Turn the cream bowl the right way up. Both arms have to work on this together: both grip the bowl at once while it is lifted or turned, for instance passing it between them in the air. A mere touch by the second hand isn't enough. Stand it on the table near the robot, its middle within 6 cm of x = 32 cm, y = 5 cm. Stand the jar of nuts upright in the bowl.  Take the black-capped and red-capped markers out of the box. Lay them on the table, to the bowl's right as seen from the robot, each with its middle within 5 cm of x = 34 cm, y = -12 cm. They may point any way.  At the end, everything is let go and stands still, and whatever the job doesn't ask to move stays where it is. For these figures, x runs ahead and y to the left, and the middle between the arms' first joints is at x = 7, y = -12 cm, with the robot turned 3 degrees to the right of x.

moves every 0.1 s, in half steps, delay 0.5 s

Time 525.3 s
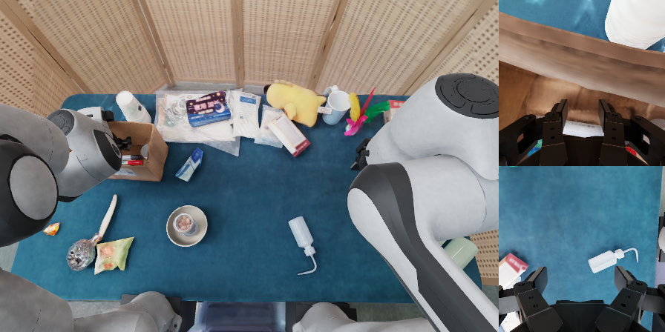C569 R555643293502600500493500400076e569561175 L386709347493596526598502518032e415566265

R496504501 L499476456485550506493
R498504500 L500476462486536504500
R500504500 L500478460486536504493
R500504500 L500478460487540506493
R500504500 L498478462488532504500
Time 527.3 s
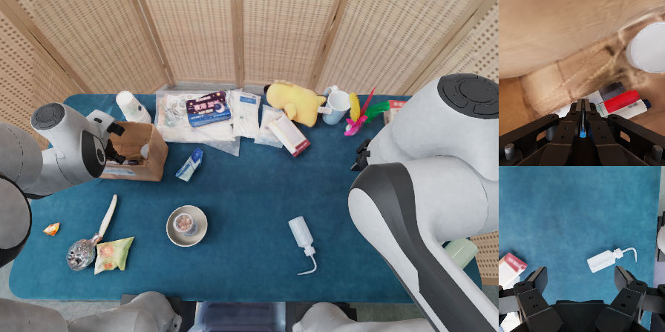C569 R555643293501600499493499400076e569561175 L387705336496599512589509456001e415560256

L501506506
L501506506
L501504506
L501502508
L501500508
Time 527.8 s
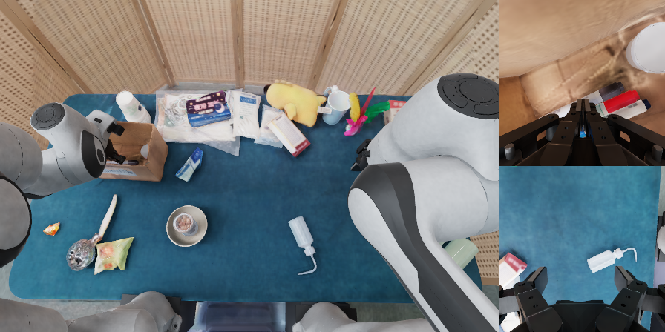C569 R555643293501600499493500400076e569561175 L387705336496599512589509456001e415560256

L501500508
L501500504
hold
hold
hold
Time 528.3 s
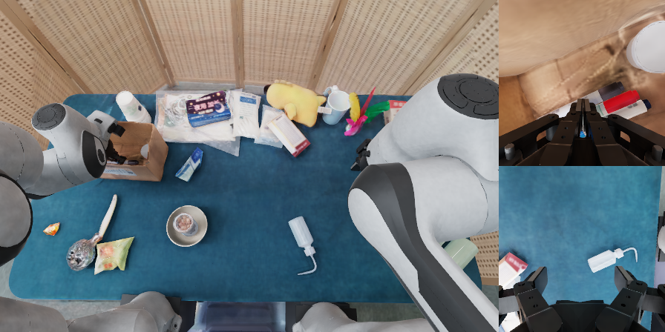C569 R555643293501600500493500400076e569561175 L387706336496599512590509456001e414561257

L497500494486502500499
L492500487472506502499
L489500483458510502499
L483500484452512503499
L484508490462508504499
L487518494472506502499
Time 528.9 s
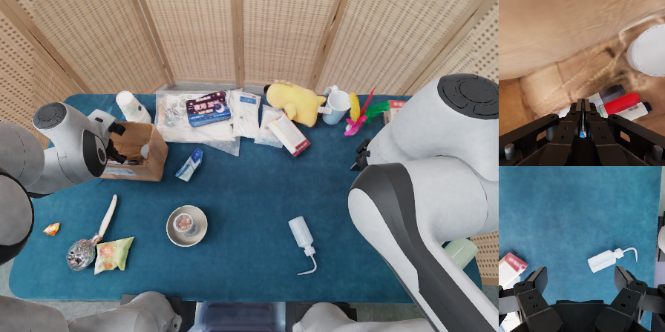C569 R555643293501600500493500400076e569561175 L387706337496599511589509456001e415561257

L489526494484502502499
L491530493490502502499
L493520493492500501499
L493514491494500501499
L492516499500500500499
